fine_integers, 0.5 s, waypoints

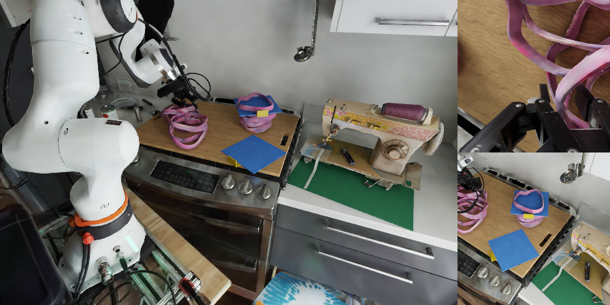R 589 355 141, 37 -29 -88, -54 71 -45, 35. Camera -78 -518 646, 59 56 -59, 68 -73 -2
58869,35470,14141,-9330,26638,-5887,3494

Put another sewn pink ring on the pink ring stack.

58869,35470,14141,-9316,26622,-5888,2138
